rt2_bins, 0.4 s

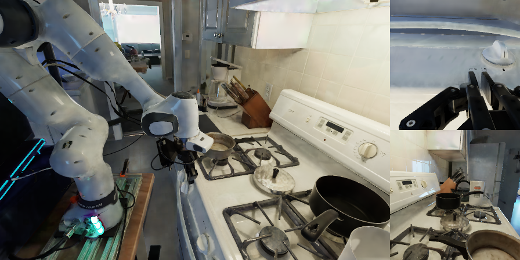R 321 62 16, 7 3 -100, -29 96 1, 13. Camera 322 -502 532, 2 88 -47, 100 -2 1

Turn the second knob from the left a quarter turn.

0 128 128 128 129 129 128 215
